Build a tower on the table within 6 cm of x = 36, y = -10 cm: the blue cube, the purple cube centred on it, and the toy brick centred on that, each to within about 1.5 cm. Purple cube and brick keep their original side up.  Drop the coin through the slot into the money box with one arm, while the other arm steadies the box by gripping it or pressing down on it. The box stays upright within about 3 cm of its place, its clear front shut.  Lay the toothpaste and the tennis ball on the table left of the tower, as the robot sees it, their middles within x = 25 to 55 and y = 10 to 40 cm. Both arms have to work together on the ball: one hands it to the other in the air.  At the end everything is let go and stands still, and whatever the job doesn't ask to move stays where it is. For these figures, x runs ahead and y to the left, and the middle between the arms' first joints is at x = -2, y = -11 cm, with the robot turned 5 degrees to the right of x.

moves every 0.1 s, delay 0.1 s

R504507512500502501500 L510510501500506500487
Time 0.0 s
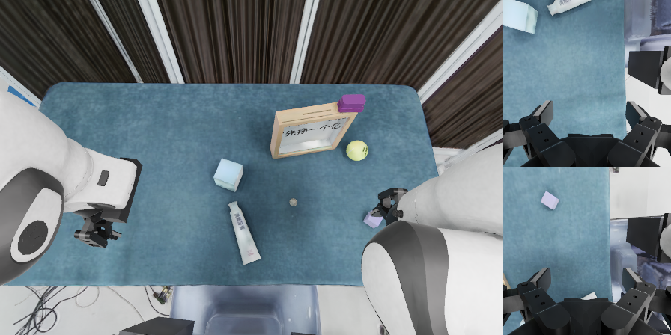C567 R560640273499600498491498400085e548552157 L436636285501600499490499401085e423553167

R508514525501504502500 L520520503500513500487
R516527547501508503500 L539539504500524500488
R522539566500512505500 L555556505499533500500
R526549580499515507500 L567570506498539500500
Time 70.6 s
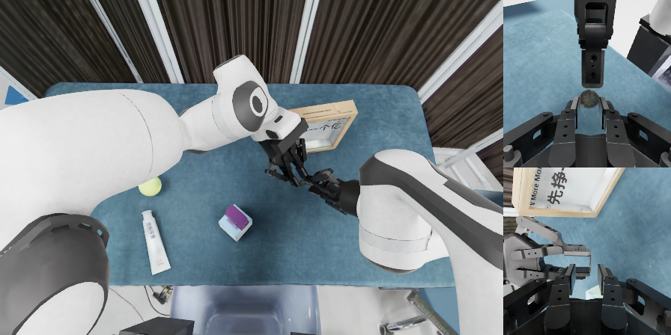C567 R535665310446570547552571454028e555544197 L530670314552571452433499426023e442565257

R497510507
R498508506
R498507506
R498507505
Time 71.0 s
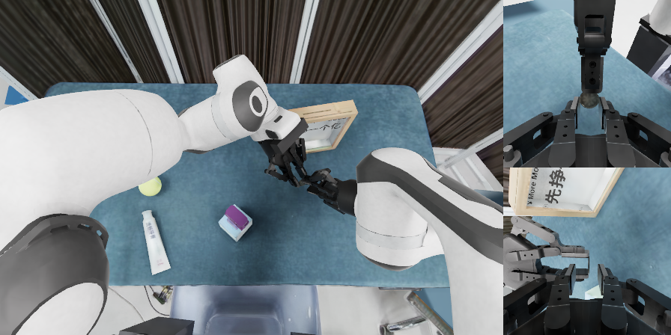C567 R535666310446570547553571453028e554545199 L530669314552571452433498425023e441565257

R498505504
R499504502
hold
hold
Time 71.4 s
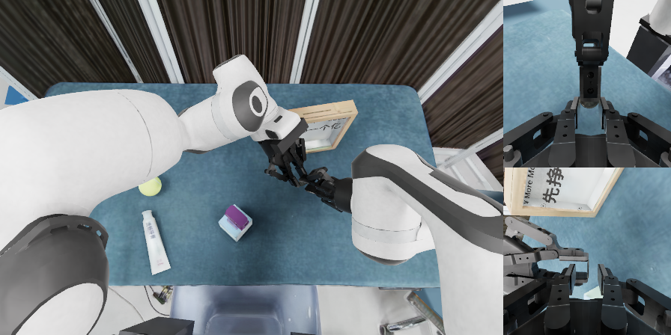C567 R534668312446571546553570453028e554545201 L530669314552571452433498425023e441565257

R502498499
R502498499
R501498499
R501498499
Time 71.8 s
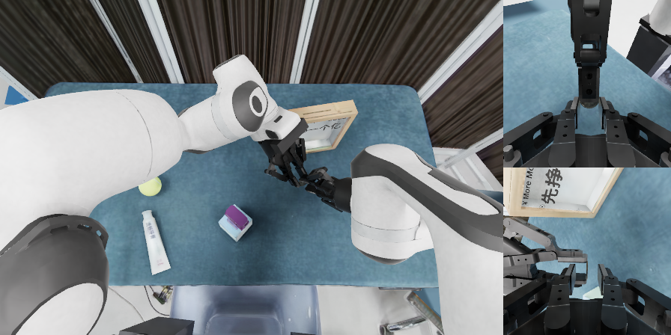C567 R534668312447571546554570453028e554545201 L530669314552571452433499425023e442565257

R500497499
R500497499
R500498499
R500498499
R500498499
R500497499
R500497499
R500497499
R499498498
R499499498
R499500498
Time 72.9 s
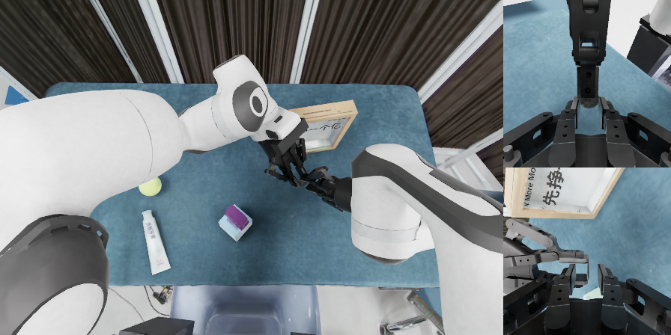C567 R534667312447571546554570453028e554545201 L530670314552571452433498425023e442565257

R499500497
R499501497
R499501497500500501472
R499500498500500501472
R499500498500500501473
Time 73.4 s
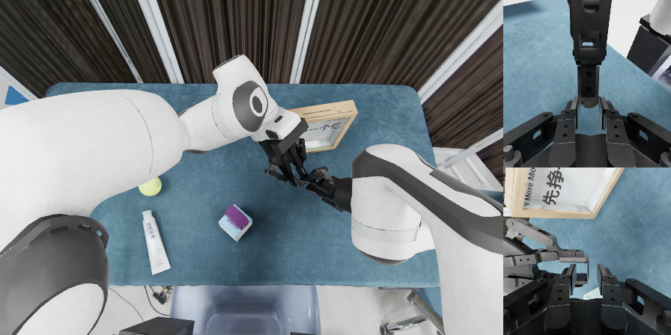C567 R534667312447571546554570453012e554545201 L530670314552571452433498425023e442565257

R499499499500500500488
hold
hold
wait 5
L500500500500500500522
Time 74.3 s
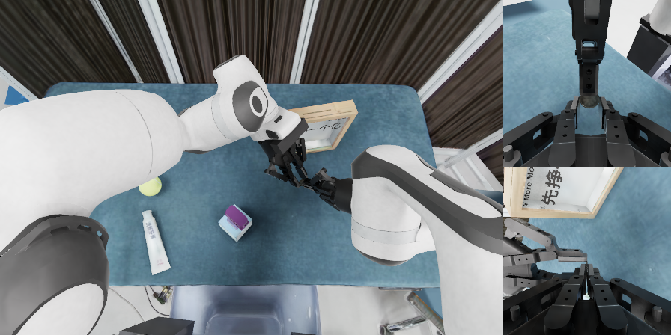C567 R534667311447571547553570453002e554545201 L530669314552571452433499425023e442565257

L500500500500500500522
L500501500500500500522
L500501500500500500515
R503503499
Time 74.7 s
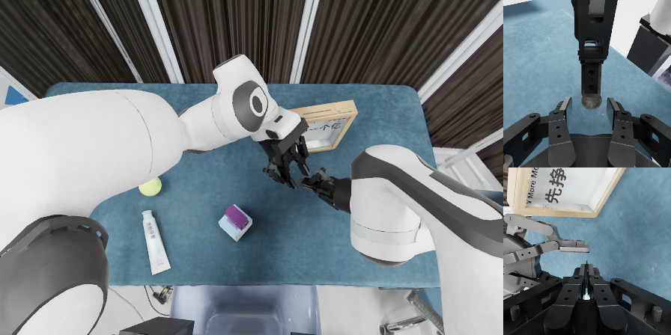C567 R533666311447571547554571454002e554545200 L530669315552571452434499425045e442565256

R505505500
R505505501
R505504502
R505503502
